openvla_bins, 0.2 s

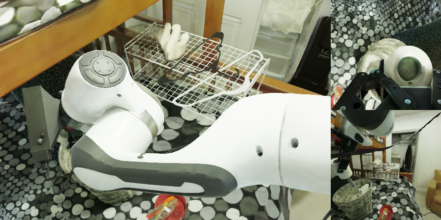R -241 60 698, -44 36 83, -27 -93 26, 65. Camera 1000, 0 -71 -70

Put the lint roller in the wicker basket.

125 132 138 126 128 129 74
